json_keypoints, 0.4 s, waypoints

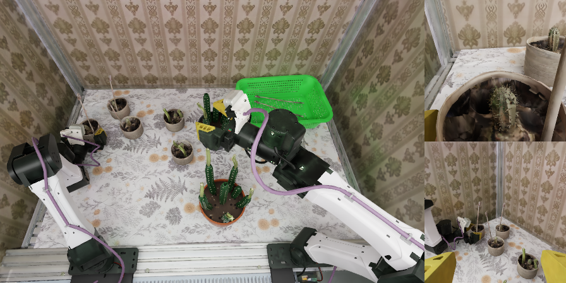R 265 -22 393, 60 80 -5, 80 -60 0, 69. L 474 459 46, 99 -5 -10, -5 -100 -1, 92. Camera -91 -12 840, 54 -3 -84, -3 -100 2
{"right": {"points": [193.2, -117.6, 398.7, 229.5, 4.9, 392.5, 300.6, -48.3, 392.9]}, "left": {"points": [354.4, 464.7, 58.4, 470.9, 402.7, 45.5, 476.4, 515.1, 46.8]}}

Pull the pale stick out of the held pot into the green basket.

{"right": {"points": [193.2, -117.5, 398.7, 229.1, 5.3, 392.5, 301.1, -48.6, 392.8]}, "left": {"points": [358.0, 463.0, 57.8, 474.9, 411.9, 44.9, 479.5, 501.9, 45.4]}}
